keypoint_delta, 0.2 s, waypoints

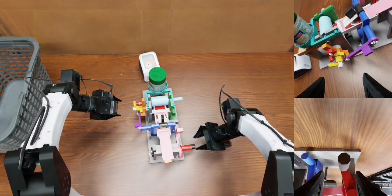R 191 789 230, -58 82 -6, 10 0 -100, 43. L -116 672 327, 78 60 17, -8 36 -93, 48. Camera 866, -1 88 48, 100 1 0

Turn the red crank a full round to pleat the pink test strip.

R496505498500501494499500503 L500500500501499505500502496
